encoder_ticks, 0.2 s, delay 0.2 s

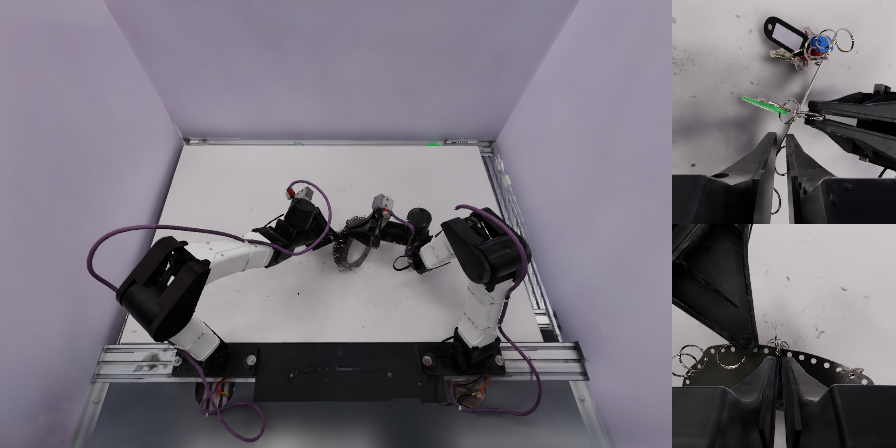R joints 21 113 35 74 -53 1, 327 -34 92, 27 96 -4, 96 -27 -7, 2. L joints -38 94 48 8 3 -56, 314 11 88, 58 -52 -63, 4 -75 66, 10. Camera -110 11 854, 52 -1 -86, -1 -100 0
2283,3333,2442,2891,1443,2059,2,1615,3117,2596,2134,2083,1407,10

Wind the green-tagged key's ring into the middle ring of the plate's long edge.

2284,3330,2442,2890,1444,2057,0,1621,3097,2625,2069,2081,1440,10
